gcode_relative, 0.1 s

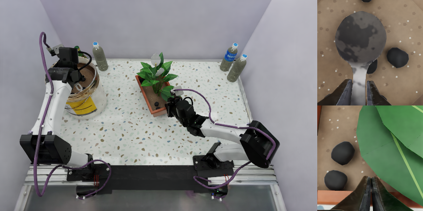R 286 -93 121, 86 38 -34, 35 -93 -13, 0. L 369 344 267, 66 43 -62, 54 -84 0, 11. Camera -204 10 951, 50 -6 -86, -8 -100 2

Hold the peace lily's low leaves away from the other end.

T2 G91 G1 X2.2 Y0.4 Z-2.3 A-0.2 B0.3 C0.3 S0.1
